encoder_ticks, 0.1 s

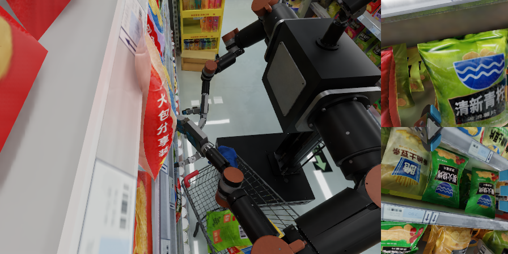R joints 130 -68 -141 -72 -64 -46 10, 456 -186 -380, 99 -10 -9, -13 -93 -33, 139, tips -101 -35 149, -161 -197 129, -134 -218 126, -104 -235 124. L joints -154 -70 5 85 -141 8 -22, 535 154 -154, 91 39 -14, 42 -85 31, 141, tips -104 37 147, -156 202 129, -126 220 127, -92 230 129. Camera 484 542 583, -5 -56 -83, -100 9 0
3531,1276,442,1229,1323,1527,2162,139,-101,-35,149,-161,-197,129,-134,-218,126,-104,-235,124,299,1251,2109,3021,449,2138,1797,141,-104,37,147,-156,202,129,-126,220,127,-92,230,129

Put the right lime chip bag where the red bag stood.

3531,1276,442,1229,1323,1527,2162,140,-101,-36,149,-161,-197,129,-134,-218,126,-104,-234,124,303,1252,2101,3014,451,2129,1799,142,-104,37,147,-155,202,129,-126,220,127,-92,230,129
